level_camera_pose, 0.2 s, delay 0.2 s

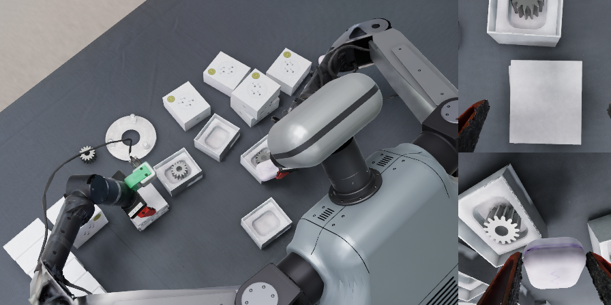R 117 1298 578, -19 98 -6, 22 -2 -97, 47. L -216 1298 495, 34 90 26, 63 -1 -78, 91. Camera 1390, 0 90 43, 100 0 0
R529824394481598494522498403047 L446825374534590526563499422091

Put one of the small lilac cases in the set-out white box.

R526825365469592476553496416001
